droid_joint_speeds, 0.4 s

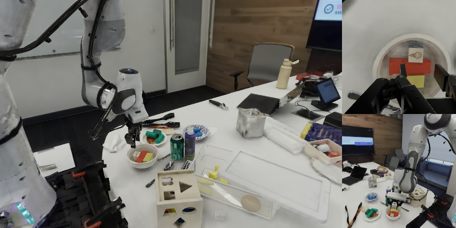R joints 13 32 12 -145 -7 181 74, 394 232 118, 3 15 -99, 71 70 12, 45. Camera 136 -520 645, 46 77 -44, 86 -52 -1

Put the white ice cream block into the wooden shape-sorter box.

[0.02, 0.12, -0.02, 0.04, 0.01, 0.13, 0.01, 0.47]
